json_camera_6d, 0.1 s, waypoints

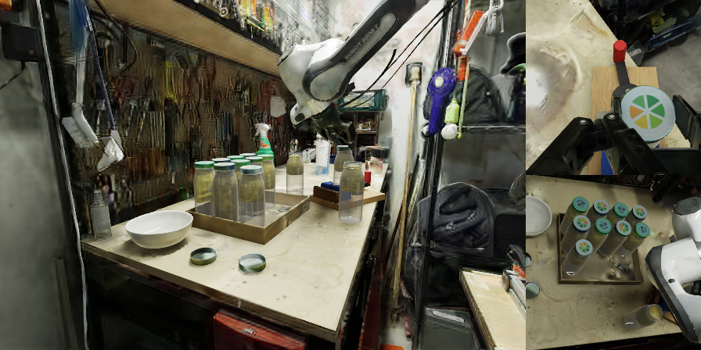R 266 -96 844, 60 62 50, 53 15 -84, 50. Camera 262, -1 -98 -19
{"arm": {"position": [0.266, -0.096, 0.844], "rotation": [0.596, -0.767, 0.236, 0.528, 0.153, -0.835], "gripper": 0.050}}

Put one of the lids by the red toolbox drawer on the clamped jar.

{"arm": {"position": [0.266, -0.095, 0.844], "rotation": [0.604, -0.759, 0.243, 0.526, 0.152, -0.837], "gripper": 0.076}}
